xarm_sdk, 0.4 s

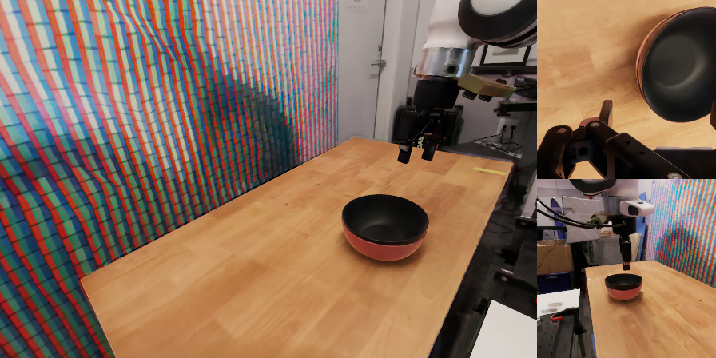R 407 106 177, 4 20 -98, 16 97 20, 83. Camera 198 678 416, 71 -56 -43, -65 -75 -8
arm.set_servo_cartesian([407.3, 105.6, 177.2, 168.3, 0.7, 170.6])
arm.set_gripper_position(849)

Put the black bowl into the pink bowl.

arm.set_servo_cartesian([400.7, 99.3, 178.8, 169.6, -0.2, 169.6])
arm.set_gripper_position(850)
